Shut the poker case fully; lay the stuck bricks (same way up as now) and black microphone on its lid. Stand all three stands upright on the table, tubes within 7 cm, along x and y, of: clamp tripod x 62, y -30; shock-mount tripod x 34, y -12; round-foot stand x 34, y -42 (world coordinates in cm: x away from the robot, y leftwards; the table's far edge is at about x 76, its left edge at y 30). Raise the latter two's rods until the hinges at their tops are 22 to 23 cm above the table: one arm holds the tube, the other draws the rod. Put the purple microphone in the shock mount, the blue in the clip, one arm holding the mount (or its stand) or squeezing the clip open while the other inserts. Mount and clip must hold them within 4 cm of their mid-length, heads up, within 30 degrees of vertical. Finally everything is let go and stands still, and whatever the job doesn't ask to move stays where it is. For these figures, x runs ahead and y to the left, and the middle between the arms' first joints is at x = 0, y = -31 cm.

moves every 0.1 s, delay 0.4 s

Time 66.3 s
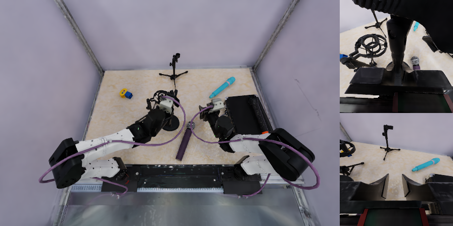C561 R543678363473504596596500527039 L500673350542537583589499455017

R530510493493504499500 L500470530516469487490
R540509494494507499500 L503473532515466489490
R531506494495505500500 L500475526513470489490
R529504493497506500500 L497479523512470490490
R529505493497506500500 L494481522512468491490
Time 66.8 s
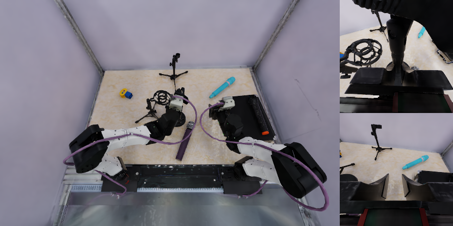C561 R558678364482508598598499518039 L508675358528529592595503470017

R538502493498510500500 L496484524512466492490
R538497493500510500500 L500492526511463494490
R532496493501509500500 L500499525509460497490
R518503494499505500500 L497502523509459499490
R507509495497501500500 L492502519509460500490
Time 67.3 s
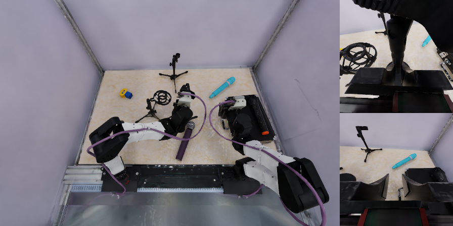C561 R573675364496506600600500504039 L516675366511524596599502488017

R500512496495499500500 L485506512509463502490
R500512496495499500500 L481508508510466504490
R500512496496499500500 L476511503511471505490
R500510496497499500500 L470512499512477507490
R499508497 L467507497513481508490
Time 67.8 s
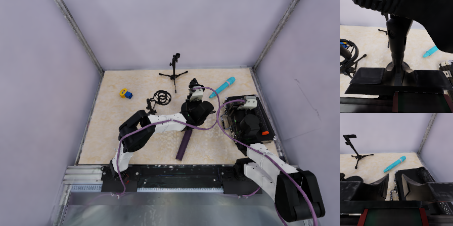C561 R581671363505502600600500495039 L527682376486526596599499515017

R499505498 L469497498515483508490
R499502499 L471492500517484507490
L472493500516485508490
L472496500515486509490
L472497500515486509490
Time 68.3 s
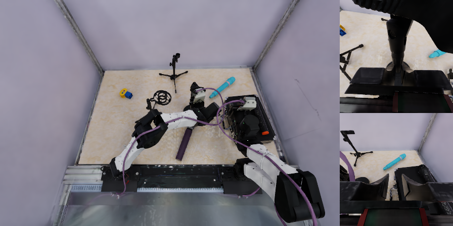C561 R582673363505505600600500495039 L528693377475531592596498527017

L472500499514486510490
L473503499513487510490
L473505499513487510490
L473505498512488510490
L473504498511488511490
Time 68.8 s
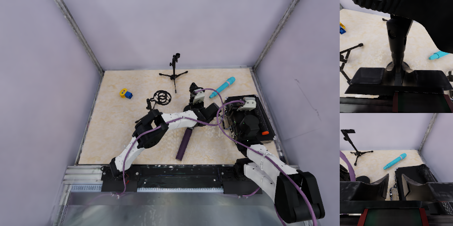C561 R581674362504505600600500496039 L528693377473528592596496529017

L473504497510489511490
L473505497509489511490
L473504497509489511490
L473504497509489511490
L474504497509489511490
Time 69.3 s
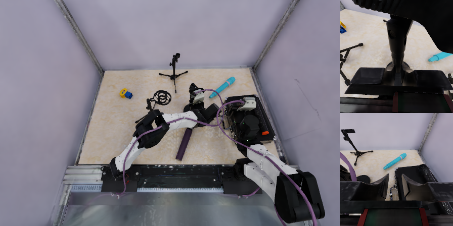C561 R581674362504505600600500496039 L528693378472526592595494530017

L475504497508490511490
L478503498506492511490
L482502499504494509490
L486501499502495508490
L489500499502496506490
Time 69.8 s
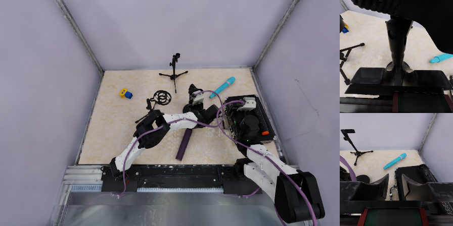C561 R581674362504505600600500496039 L526693377468521592594494534017

L492499500501497505490
L495499500501498503490
L496499501
L497498501
L497498501
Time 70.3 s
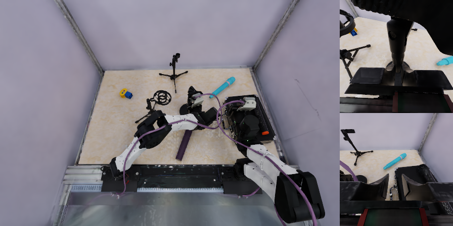C561 R581674362504505600600500496039 L523694376463516592593499538017

L498499501
L499498501
L499498501
L500498501
hold
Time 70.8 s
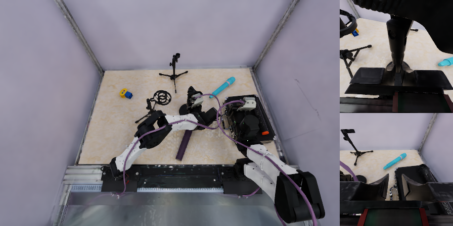C561 R581674362504505600600499496039 L522694376462515591592499539017

L500498501500500500530
L500499501499500500530
L500498501500500500528
L502495501
L504491502501501496500
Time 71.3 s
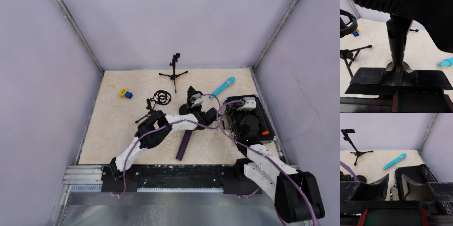C561 R581674362504505600600500496039 L522694376462515591592500539017

L504491502502501496500
L504491502502501496500
L503492501501501496500
L501494500
L499495499
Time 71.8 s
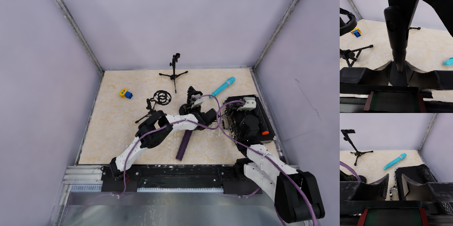C561 R581674362504505600600500496039 L521696376461515591592504539045

L499495499
L503495492
L507494486
L510495478
L514495474
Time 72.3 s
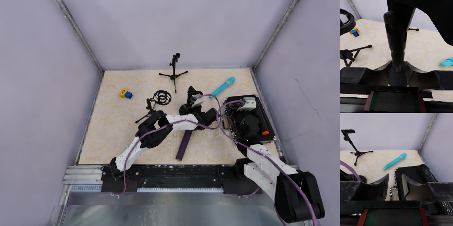C561 R581674362504505600600500496039 L521696377461514591592502539045

L513495461
L506500452498502503500
L487504451495502508500
L471501455493503511500
L464493463493503510500
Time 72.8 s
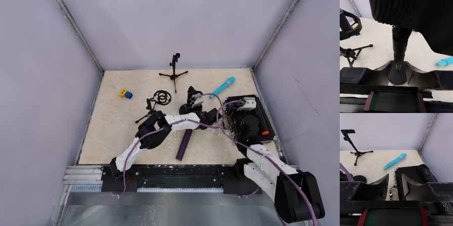C561 R581674362504505600600500496039 L525688373462516591592493539045

L471487474495503505500
L479472476496503500507
L482471474496505499507
L478476469494506501506
L483486474494505503500
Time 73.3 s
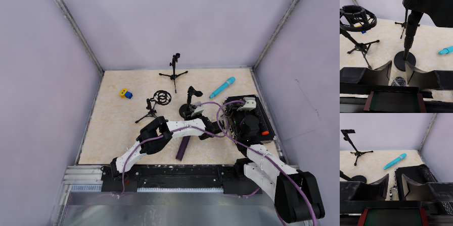C561 R581674362504505600600500496039 L517688358464520591593504536045

L485484475494506503500
L483484475494506504500
L475484469492508506500
L483485475494506504500
L482481476493510505506
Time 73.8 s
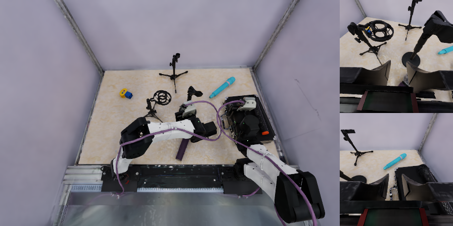C561 R581674362504505600600500496039 L510676351469524592594499533052

L480482477492514507506
L479488477491515509505
L486482480491519507500
L494482484491523506500
L496491486490527508500
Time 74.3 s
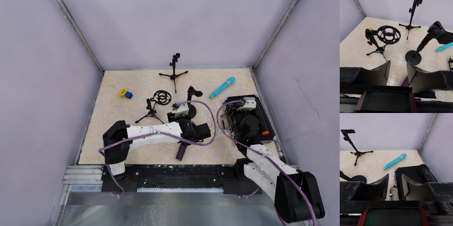C561 R581674362504505600600500496039 L499668342477531592597504523058

L499492488490529509500
L505492493491530508506
L509495496491531508506
L510500499492531508505
L511501500492532508500
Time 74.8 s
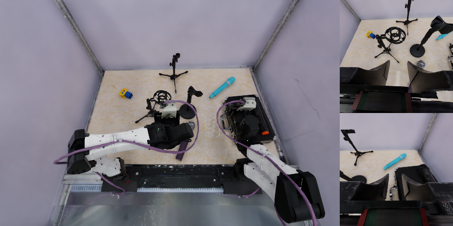C561 R581674362504505600600500496039 L492660336497538592600506501058

L514502499492533507500
L515502500492534506500
L517503499492535506500
L518504499492535505500
R490501500 L520503498492536504500
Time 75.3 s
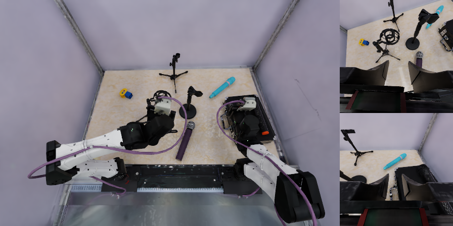C561 R581674362504505600600500496039 L489655336523547585595510469064

R481502500 L521501498492536503500
R468504501 L522497498493534501505
R459504501 L522493498494532500505
R462502501502503501500 L523493499495529500500
R464498501503505501500 L522497500494528500500
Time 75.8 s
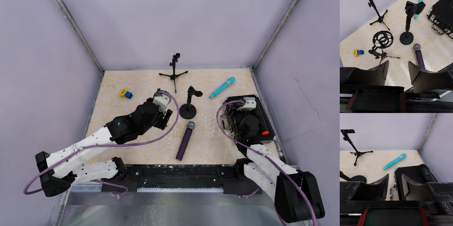C561 R580674362504506600600499496039 L488657338545556570579511440064

R465492502505507502500 L521499501494527500500
R463488504506507503500 L519498502494526500500
R461487506507507504500 L519497503494526499500
R461488506507507505500 L520496504494526499500
R461492505506507505500 L519497505494526498500
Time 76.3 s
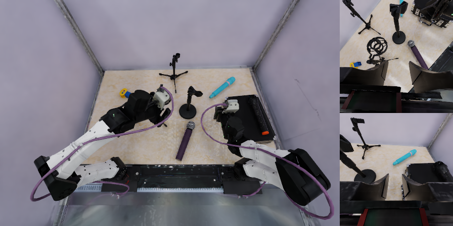C561 R560682361499511599600495502039 L490655340562560550558508419069

R462498503504506505500 L520498506494526498500
R462502502503506506500 L520499507494526497500
R463507501502505506500 L520499508494526497500
R461509501502505505500 L522499511494526496505
R458509502503504505500 L523499514494526495505
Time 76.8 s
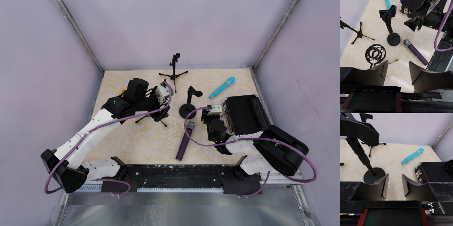C561 R546685361501510600600493500039 L492653343571562534540505409069

R459506503504504505500 L523500515494525494500
R465501504505503505500 L525502520494525492500
R471497504506503505500 L528503524494525491500
R476493504506503504500 L529502527494523490500
R482492503504503503500 L530504527494520489500
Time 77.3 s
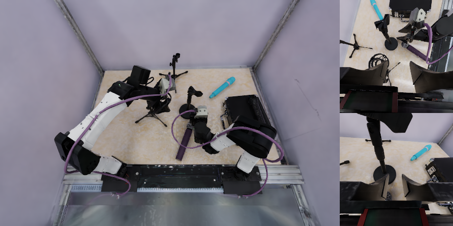C561 R531693361503510599600494498039 L497652351577562515518502402073

R488492501503502501500 L527505522494517489500
R493492500 L525504517494514489500
R494493499 L522504514494512489500
R493495499 L520504511494510490500
R493496499 L515504505493508492500
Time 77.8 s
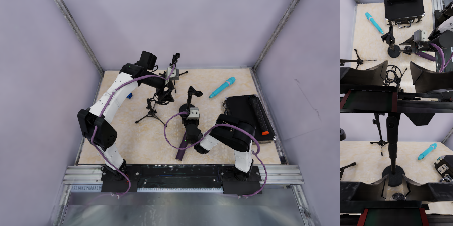C561 R524694362505506600600499495039 L504652365583556499497502400073

R493497500 L514505504493507493500
R496499500 L513505503493506494500
L513505505493506494500
R500502499 L513507505493506494500
R500502500 L512508505492505495500
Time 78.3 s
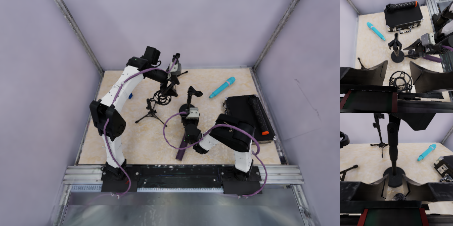C561 R523692362505504600600500495039 L509652371586551493490503401073

R500502500 L512509504492505495500
L511508503492505495500
L510508500492505495500
L508508498492505496500
L507508497492504496500
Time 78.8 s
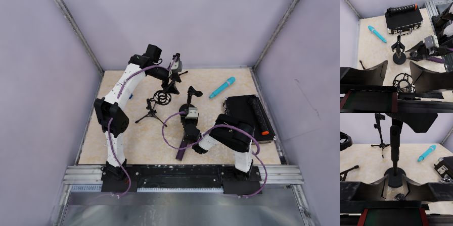C561 R523692362506504600600499494039 L511652374587548491488504401073

L507507497493504496500
L507508496493504496500
L507507497493503497500
L505505497495502498500
L503500497497501498500
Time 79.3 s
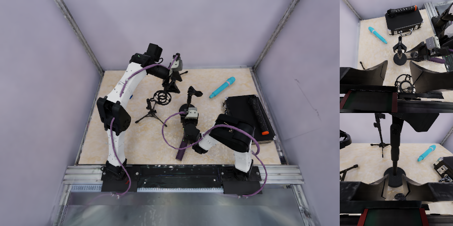C561 R523692362506504600600498494039 L512652375588547489486503401073

L501496497
L501496498
L500497499
L500498500
L499498500
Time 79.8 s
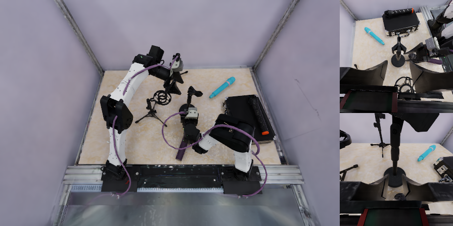C561 R523692362506504600600498494039 L513654374589544484483498401073

L499498500
L500498500
L500498500
hold
hold
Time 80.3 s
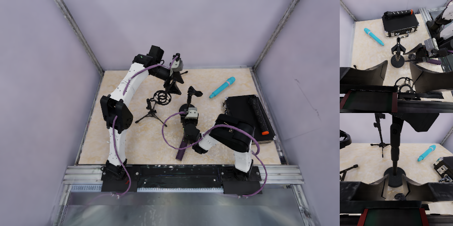C561 R523692362506504600600498494039 L513654374589543484483497401073

hold
L499498499
L499498499
L499498499
L499497499
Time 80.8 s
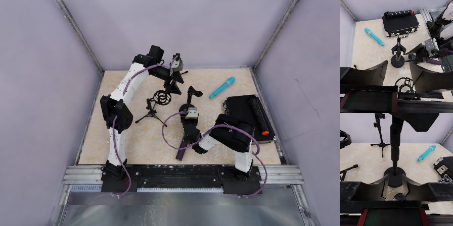C561 R523692362506504600600498494039 L514654374589543484484497401073

L499498500
hold
hold
hold
hold
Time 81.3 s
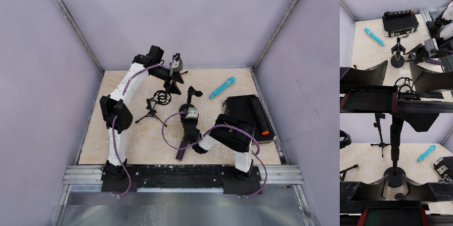C561 R523692362506504600600498494039 L513654374589543484484498401073

R499501509501502500500 L506505499501501501500
R498502518501503500500 L512509497501503501500
R499502526501503500500 L519513495501503501500
R503501528 L523516494501503501500
R504500521 L522517495
R502501517 L520515496
R500503514 L517511500
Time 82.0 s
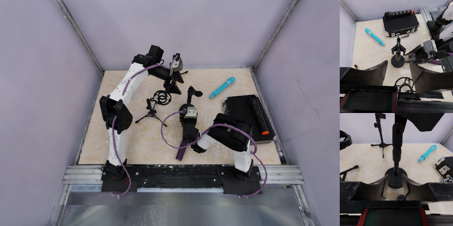C561 R522693367508504600600499492039 L515654374589543484483499401073

R501504515499499497500 L515512500
R502504513 L514510499
R501503508499499497500 L514510498
R500503504499498497500 L513509498
R500502502499499498500 L513510498
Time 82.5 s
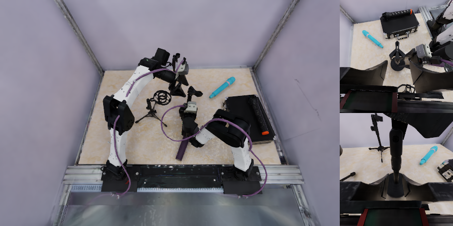C561 R523692373510503600600501490039 L520657372588544483481500402073

R501502502 L513510498
R502502502 L511508499
R502502502 L509507499
R501502502 L506507499
R501501502 L505508499
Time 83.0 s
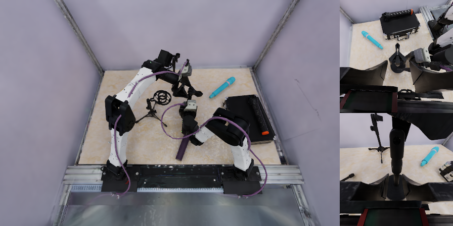C561 R522693374509503600600500491039 L524659372588544483481500402073

L505508499
L505508499
L504507499
L503507499
L501507500
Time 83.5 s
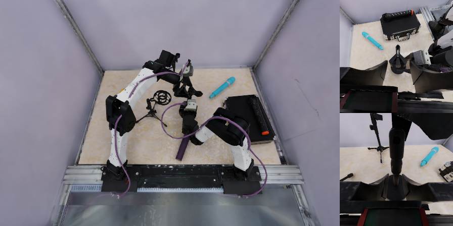C561 R523693375509503600600499491039 L525659372588544484482500402073

L500506501
L500504501
L500504501
L500504501
L500503501
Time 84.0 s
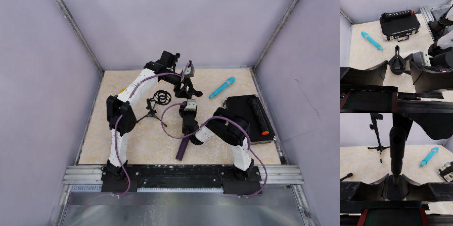C561 R523693375509504600600499491039 L526660371588544483481500402073

L500503501
L500503501
L500503501
L500502501
hold
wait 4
